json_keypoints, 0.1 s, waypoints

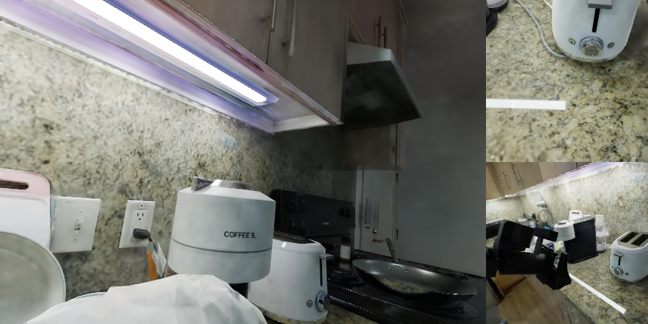R 367 -6 229, 81 -1 -59, 2 -100 4, 69. Camera 398 542 295, 70 -70 15, -71 -69 11
{"arm": {"points": [270.0, -5.3, 299.4, 366.2, 38.3, 227.2, 368.1, -50.2, 230.6]}}

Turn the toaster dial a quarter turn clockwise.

{"arm": {"points": [319.9, -29.3, 254.6, 417.4, 11.6, 182.8, 425.0, -74.2, 197.6]}}
